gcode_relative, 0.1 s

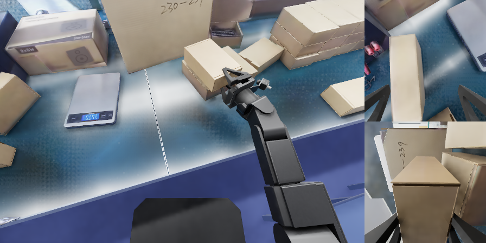R 613 -115 123, 87 50 -1, -1 0 -100, 55. L 522 615 172, 51 -14 -85, -35 -93 -6, 99. Base. Camera 217 24 517, 50 0 -87, 0 -100 0

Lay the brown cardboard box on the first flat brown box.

T1 G91 G1 X0.1 Y-0.5 Z-0.7 A0.0 B0.0 C0.0 S15.4
T2 G91 G1 X2.5 Y16.4 Z-4.9 A-0.7 B0.5 C2.1 S99.8
